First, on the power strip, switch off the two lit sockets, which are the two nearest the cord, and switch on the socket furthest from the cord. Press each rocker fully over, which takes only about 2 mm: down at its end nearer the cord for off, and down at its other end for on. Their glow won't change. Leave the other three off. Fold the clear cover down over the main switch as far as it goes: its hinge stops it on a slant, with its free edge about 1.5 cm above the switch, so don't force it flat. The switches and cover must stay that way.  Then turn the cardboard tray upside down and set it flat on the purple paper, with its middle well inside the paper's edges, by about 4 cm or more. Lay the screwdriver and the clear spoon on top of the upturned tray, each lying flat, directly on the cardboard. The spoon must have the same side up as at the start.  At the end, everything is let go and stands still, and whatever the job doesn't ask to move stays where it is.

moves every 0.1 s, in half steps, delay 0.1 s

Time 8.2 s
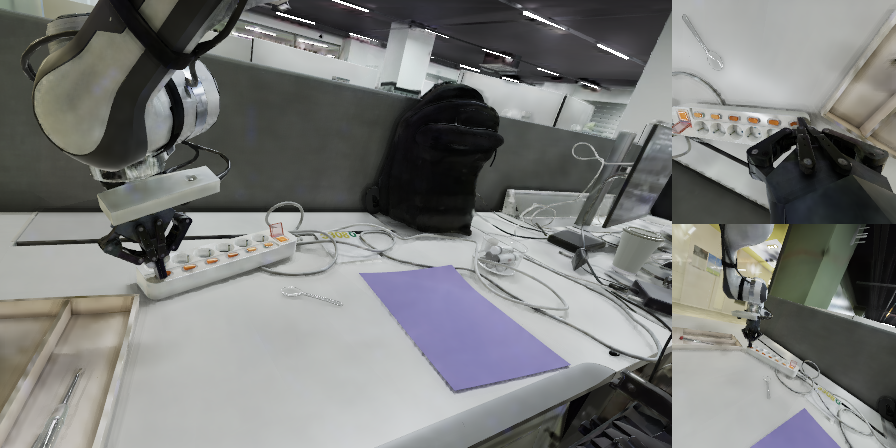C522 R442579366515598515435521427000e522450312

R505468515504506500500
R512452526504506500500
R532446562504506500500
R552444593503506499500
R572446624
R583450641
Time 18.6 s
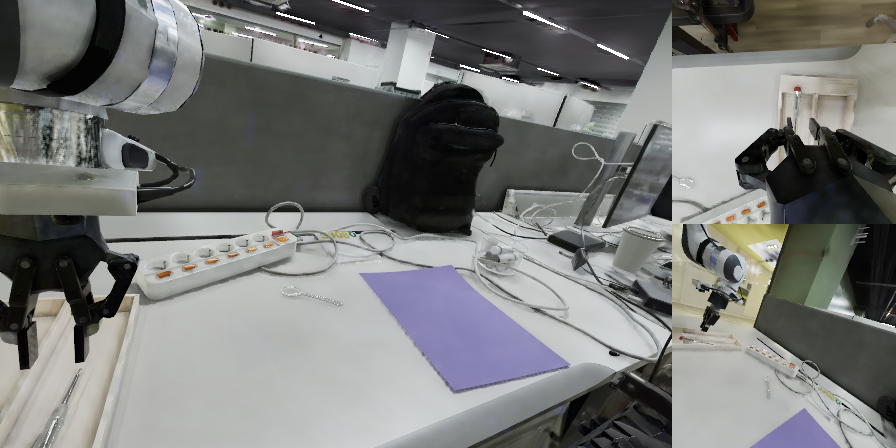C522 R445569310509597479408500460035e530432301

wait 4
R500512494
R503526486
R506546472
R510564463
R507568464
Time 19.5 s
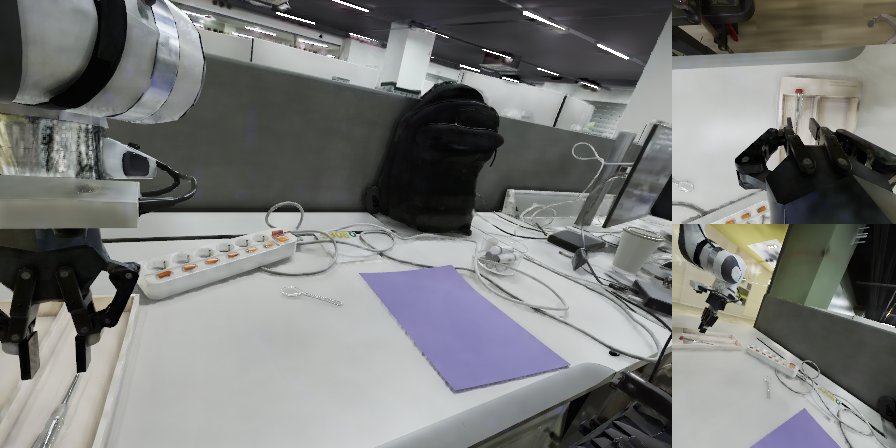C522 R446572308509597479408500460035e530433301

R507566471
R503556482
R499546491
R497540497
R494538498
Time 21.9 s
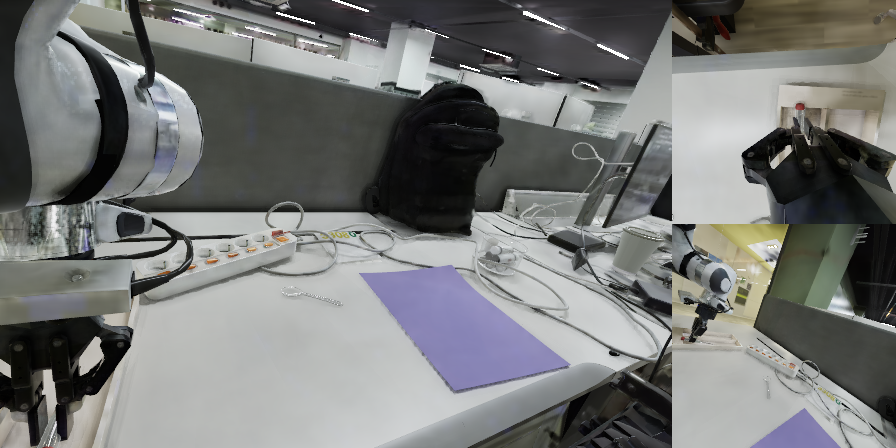C522 R448584303509598480408501460015e525437302

R500510500
R500510500
R501510498
R501510498
R501510498
R501510498
R501510498
R501494498
R501480498
R509444505
R519410512
R564408540504500501490
R610416566506498502490
R652438584507498503490
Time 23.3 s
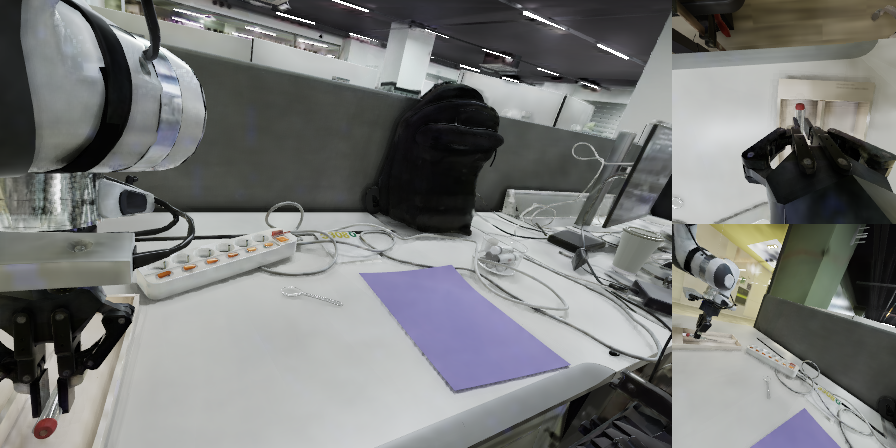C522 R447578308507598482408500462015e528434301

R674458595511496504490
R679472597512496507490
R680476595515494506490
R676476593515492506490
R673474592515492506490
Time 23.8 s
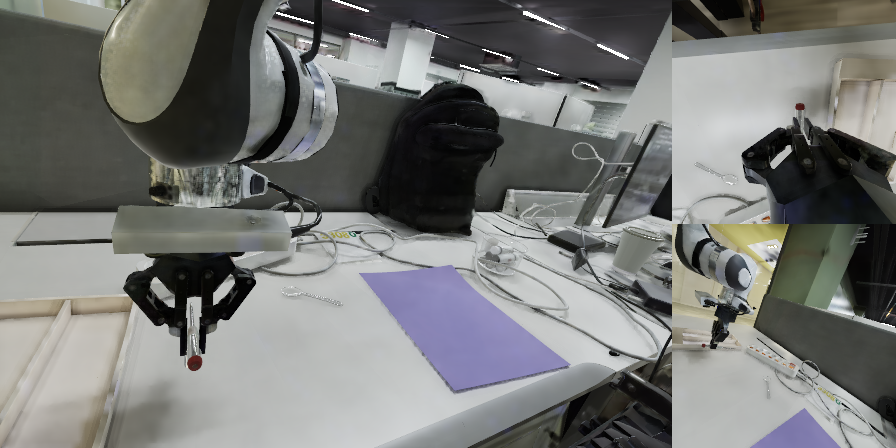C522 R473575328505599488407500463015e542425303

R657480582515492506490
R642486572513494505490
R607508545509494504490
R576526525507494503490
R545540506504492501490
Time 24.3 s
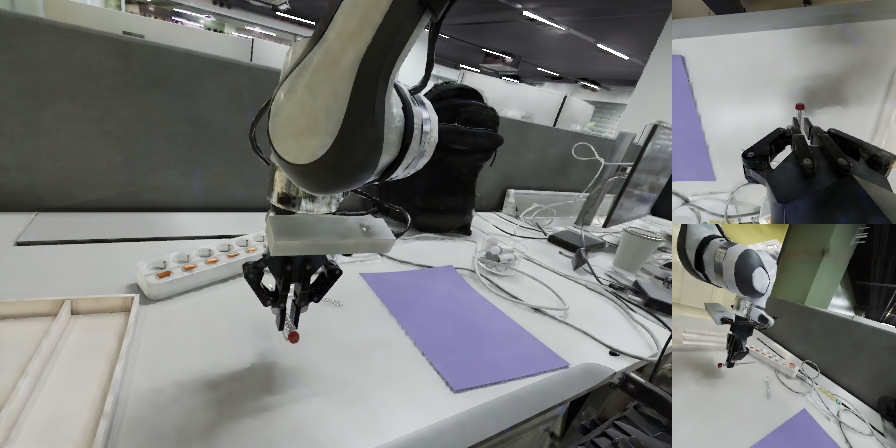C522 R497577345502600496407500463015e550421304

R526552495502492501490
R514550492
R509542493
R506530496
R502522501
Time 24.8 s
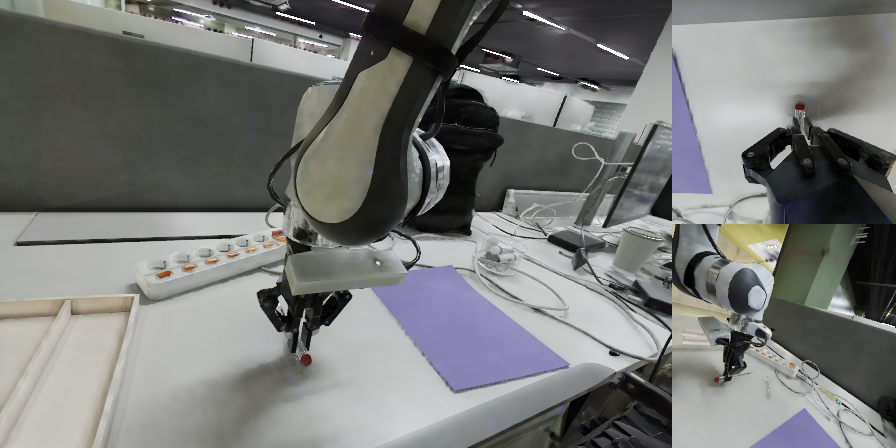C522 R501587344501600497408500460015e547426309

R504510501
R504500501
R504498501500502500514
R504498501500502500513
R504498500500502500513
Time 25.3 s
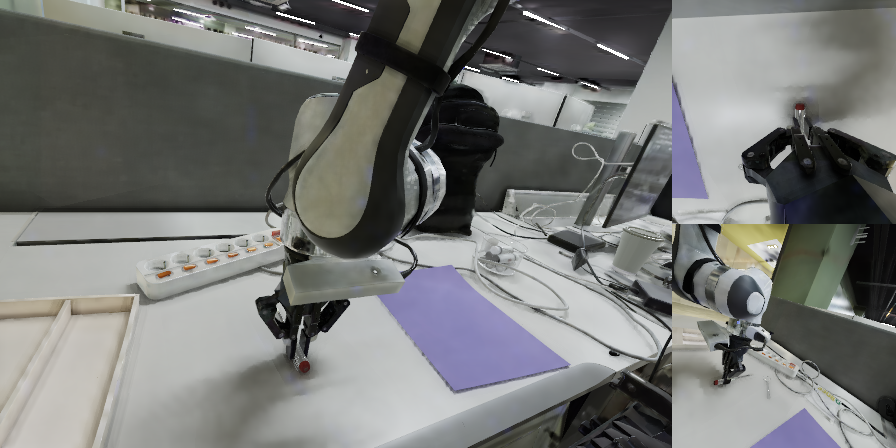C522 R500589345501600497408500460019e545427311

R504496500500500500506
R504494500
R504494500
R504494500
R504494500
R505494498
R505494498
R505494498
R505494498
R505494498
R503494499
R503496499
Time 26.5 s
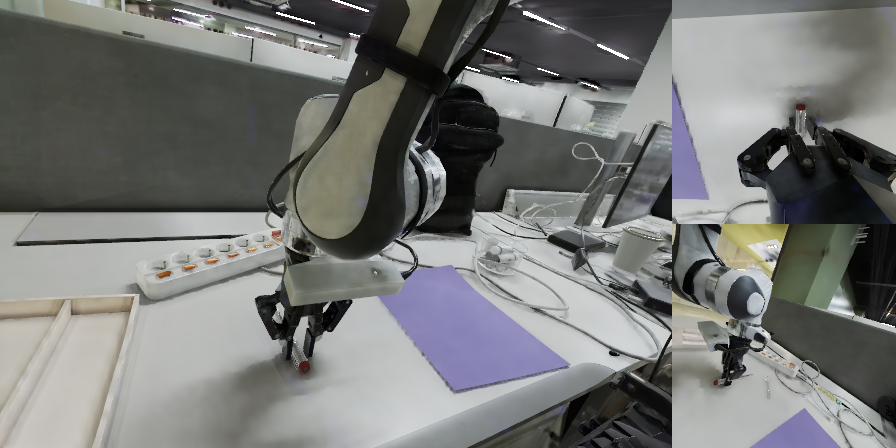C522 R501589345502600497408500460028e545427311

hold
hold
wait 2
R497488501
R497476501
R498444499
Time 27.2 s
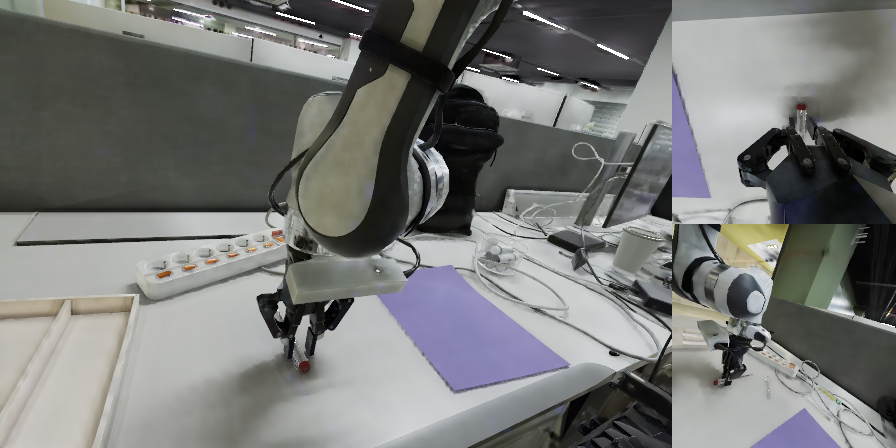C522 R501588345501600498408500460028e546426310

R500414496
R477400482
R453394471498502499500
R413424454499502497506
R382454440499504497506
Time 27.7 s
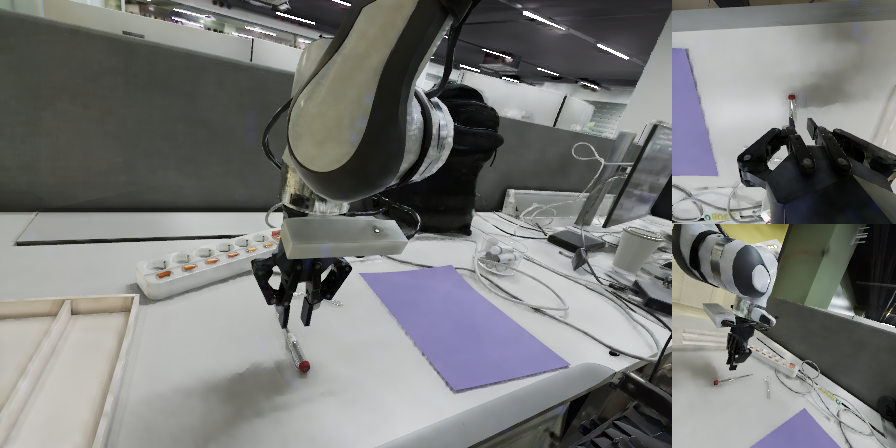C522 R496574345500600499408499460029e551420303

R358482435499506497507
R342498433499508497500
R336508437499508497506
R335516443499508497500
R349520453500508496507
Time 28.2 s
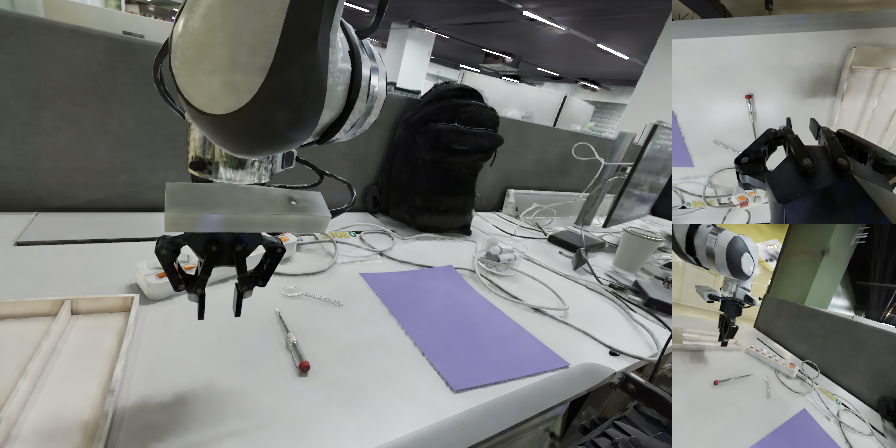C522 R472567332498600500408499461039e546420297

R361522460498508495500
R393524472498508495500
R417524481500508496500
R449522493500506494500
R469520497500506494500
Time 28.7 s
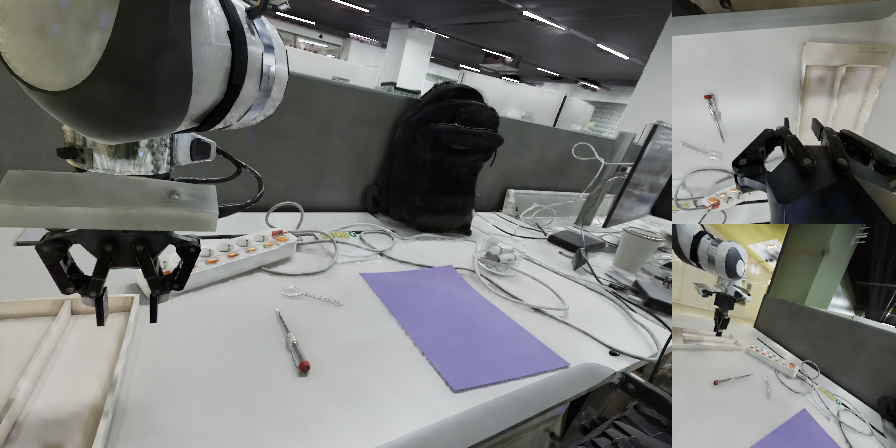C522 R452568325498600500407498463044e537425297

R482518502500504494500
R487518501500504494500
R489516500500504494500
R490516498500504494500
R490514498
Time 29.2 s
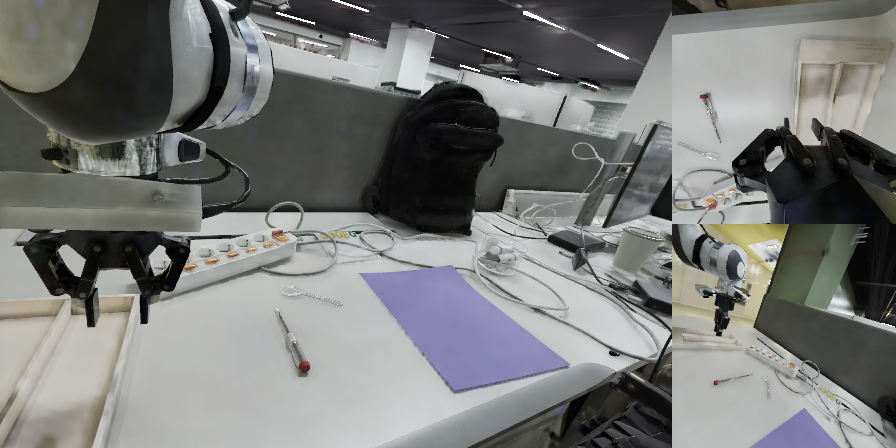C522 R450568325499600500407499464044e535427298

R490512498
R494508500
hold
hold
R504496501
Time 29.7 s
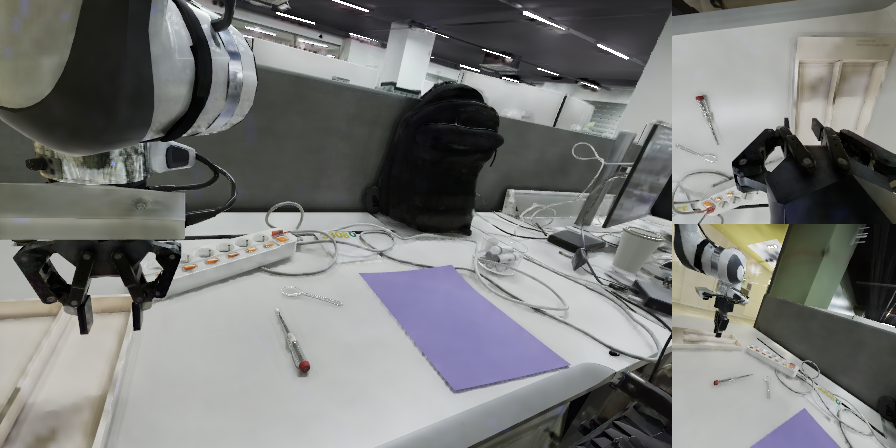C522 R449571325501600500406501465044e533429299

R504496500
R504496500
R503496499
R503496499
R503496499
R503496499
R503496499
R504510495
R505524493
R504550489
R504572484
R499580487
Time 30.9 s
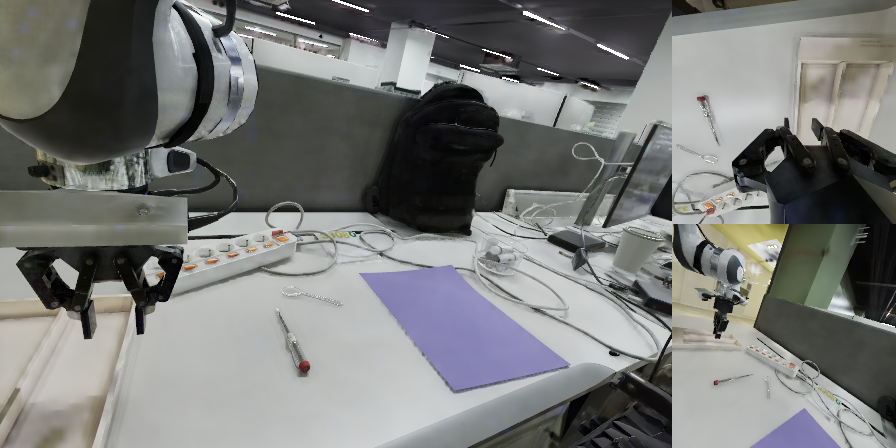C522 R450573325502600500407502464044e532430299

R494578487
R491566495
R488552498500502506500
R487544501500502506500
R484540502500502506500
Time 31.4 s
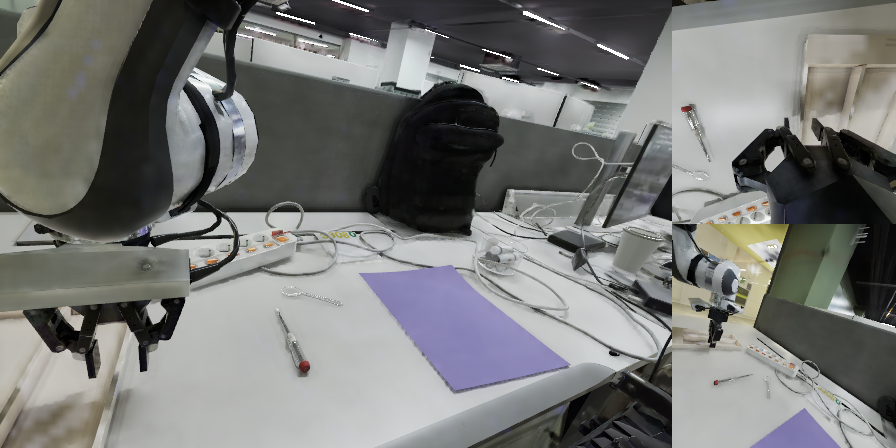C522 R452583322503600500407502464044e528434301

R483530504
R483524504
R483518504500502504460
R484516502502502505460
R484514502502502505460
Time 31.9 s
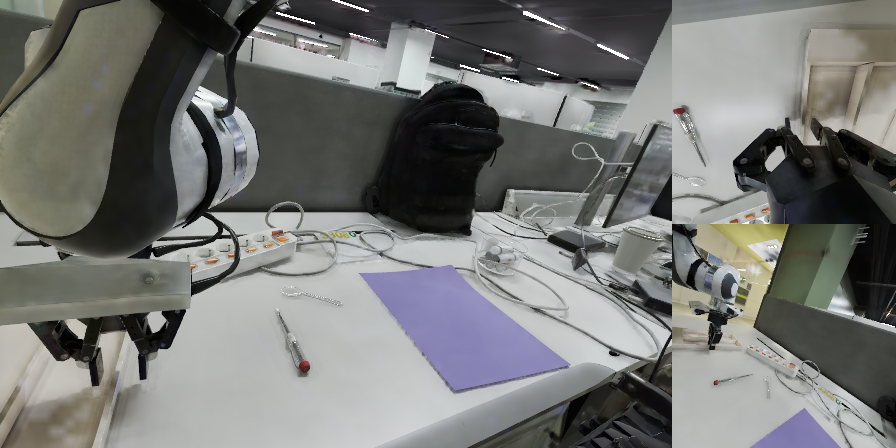C522 R452586323502600499407502465037e526436302

R485514501500502504468
R487514499500500504477
R491510501499500502486
R495506502500500500495
R495506502500500500495
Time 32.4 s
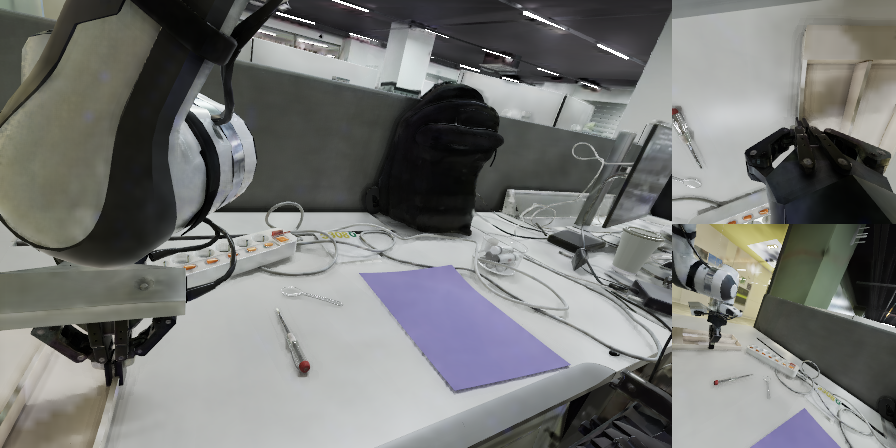C522 R450587322501600500406501465005e526437302

R497506503500500500495
R497506501
R497506501
R499506502
R500506500
R500506500
R500506500
R500506500
R500506500
R500506500
R500506500
R500506500
R500506500
R500506500
R500506500
R500506500
R500506500
R500506500
R503492497
R507476494
R513444488
R521412480
R536382478
R557360475500500494495
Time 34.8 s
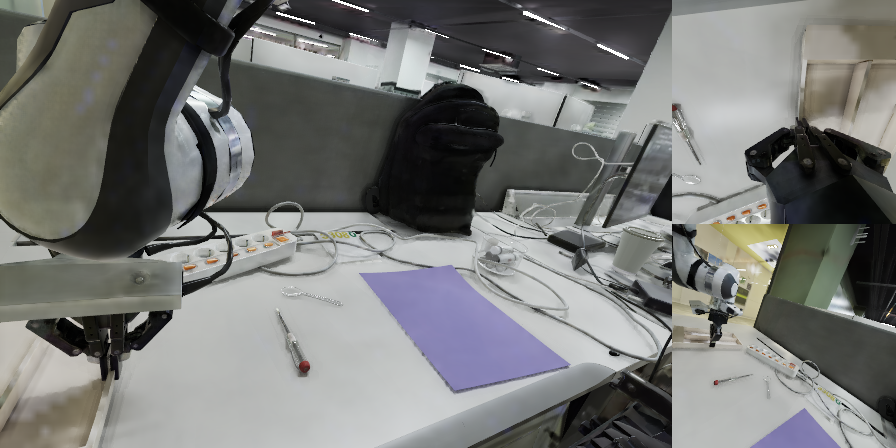C522 R448584323499600501406500465005e527435301

R603364499503502482495
R639378523507502471495
R668394547510502463495
R683406564512500457495
R689410572513498456495
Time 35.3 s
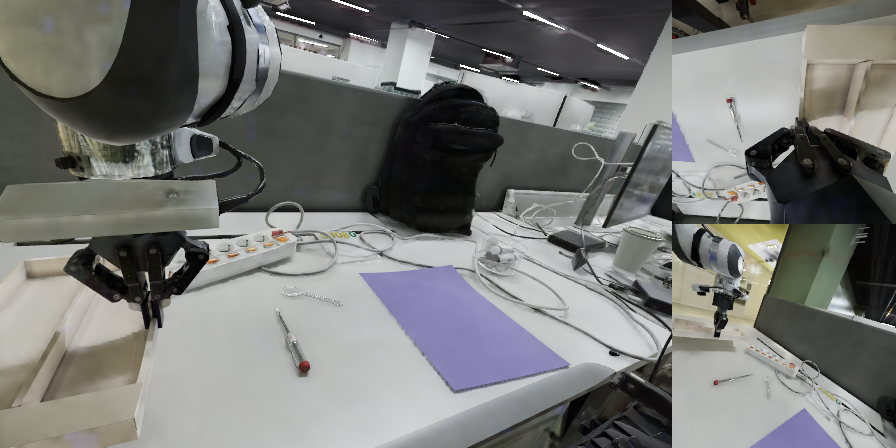C522 R462567328512599505407513467005e538424295

R689412572513496454495
R687412570513496454495
R684412568513496454495
R686414563513496454495
R685416560514496452495
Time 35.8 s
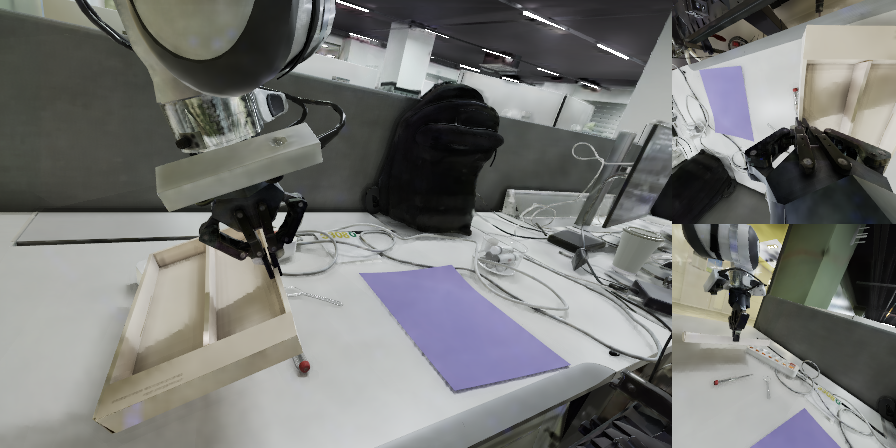C522 R492555345540590516415543471005e546418292

R687418555512496451495
R686420550513498449495
R686420550513500449495
R685420548516500448495
R685424548516500448495
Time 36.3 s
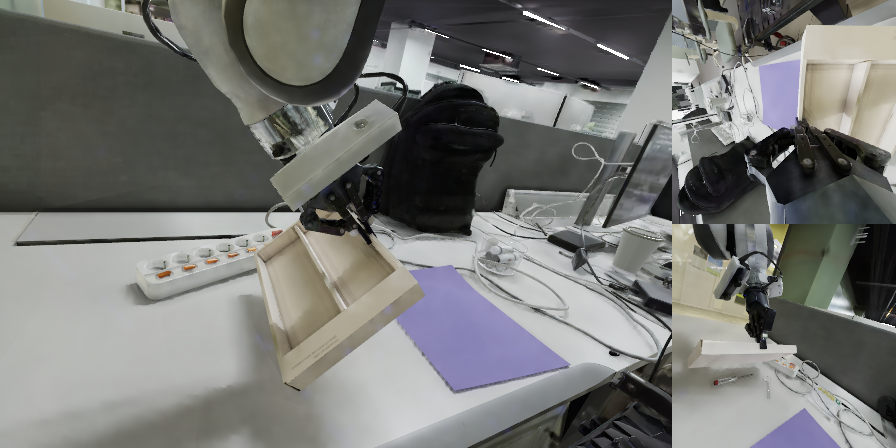C522 R523544360566571526434571476005e551416292

R683428547516502448495
R685442548516502446495
R685454549517502444495
R685470549518502443495
R682478551518504441495
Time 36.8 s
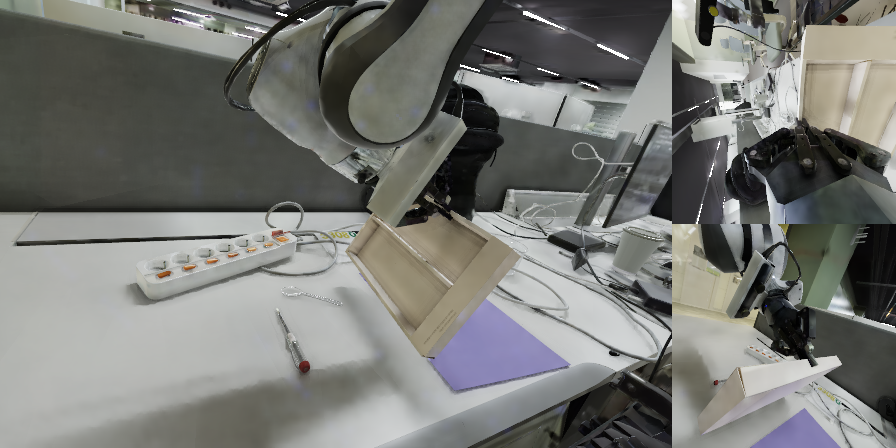C522 R555535375585541534462591487005e552417296

R669486546518504443495
R657488543516504446495
R620504529510504457495
R585518518508506469495
R547528505503506480495
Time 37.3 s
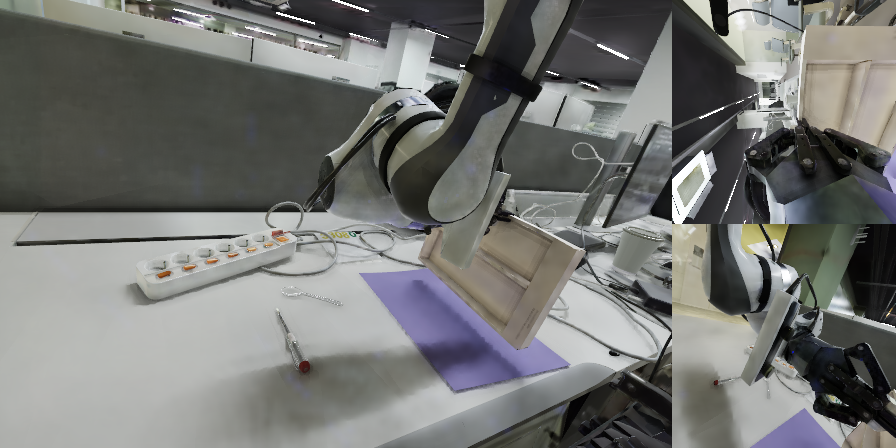C522 R583536386593508537492600498005e547425308

R526534499501506485495
R516526493499504491495
R512518490500504494495
R511510487500506496495
R511506487500506496495
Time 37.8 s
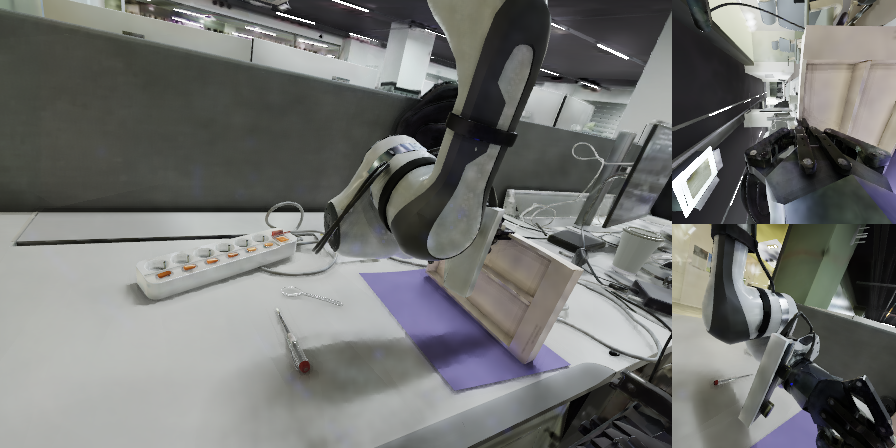C522 R587544388593502537498600500005e541433315

R509502486497506497495
R510504485496506499495
R508504484496506500495
R508504484496506500495
R508504484496506500540
